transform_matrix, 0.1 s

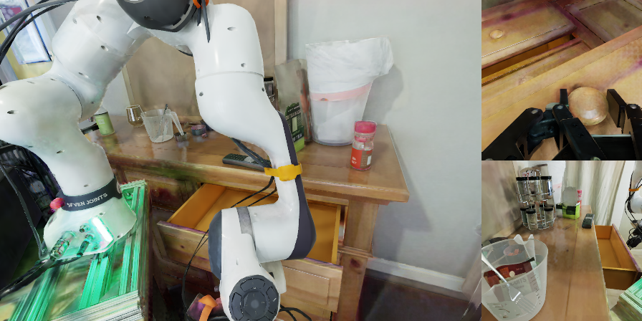R 287 -161 -189, 6 72 -69, -61 57 54, 43. Camera 214 -590 360, 25 86 -45, 94 -33 -10
matrix: -0.787 -0.615 0.057 0.287 -0.394 0.571 0.721 -0.161 -0.475 0.545 -0.691 -0.189; gripper: 0.043

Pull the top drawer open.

matrix: -0.781 -0.621 0.066 0.284 -0.395 0.573 0.718 -0.167 -0.483 0.535 -0.693 -0.189; gripper: 0.002
